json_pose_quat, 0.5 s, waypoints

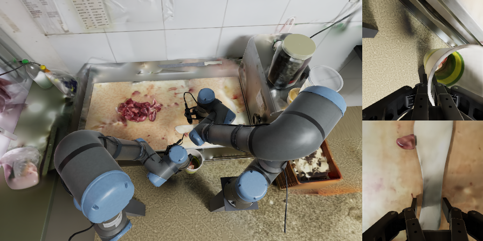R 376 -179 15, 0 -1 -100, 99 14 0, 45. L 160 -69 -41, 9 -10 -99, 64 -75 13, 8. Camera -125 -44 1058, 46 -2 -89, -5 -100 -1
{"right": {"position": [0.376, -0.179, 0.015], "rotation": [0.001, 0.654, 0.756, -0.004], "gripper": 0.045}, "left": {"position": [0.160, -0.069, -0.041], "rotation": [0.062, 0.936, 0.345, 0.024], "gripper": 0.008}}

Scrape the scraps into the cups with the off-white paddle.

{"right": {"position": [0.359, -0.182, 0.015], "rotation": [0.003, 0.663, 0.749, -0.003], "gripper": 0.006}, "left": {"gripper": 0.000}}
